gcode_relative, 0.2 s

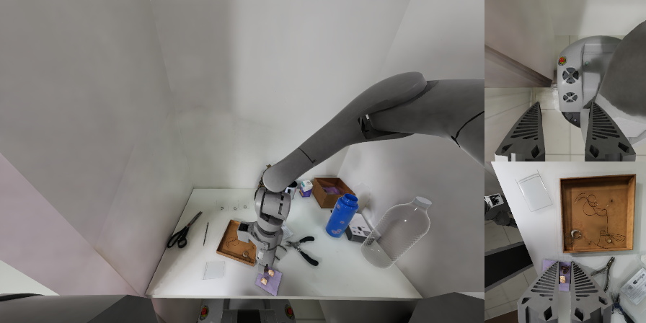R 148 -52 21, 0 0 -100, 94 -35 0, 26. L -53 224 -292, 18 0 -98, 0 -100 0, 119. Base. Camera -114 23 631, 87 0 -50, 0 -100 0

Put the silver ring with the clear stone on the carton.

T1 G91 G1 X0.9 Y-0.3 Z1.8 A0.0 B0.0 C-0.1 S32.6
